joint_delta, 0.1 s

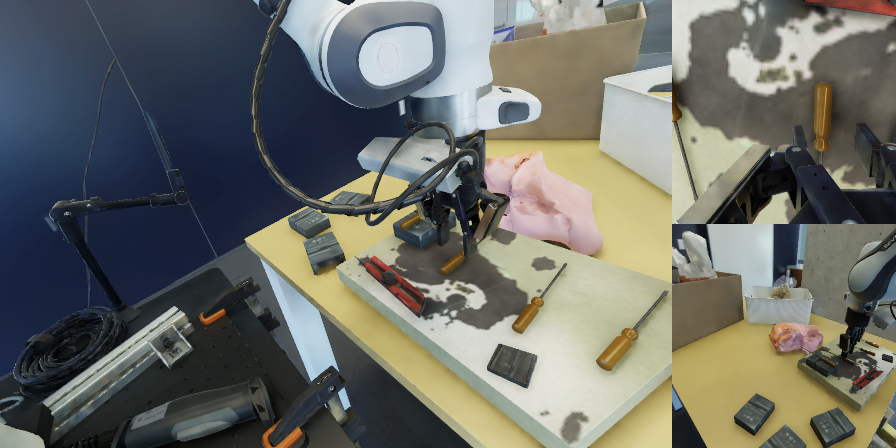R joints 11 35 -20 -112 20 144 -25, 609 -96 81, 0 0 -100, -3 100 0, 40. Camera 294 -361 377, 39 78 -49, 81 -55 -22

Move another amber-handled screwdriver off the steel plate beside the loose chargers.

R497504502502501499494501
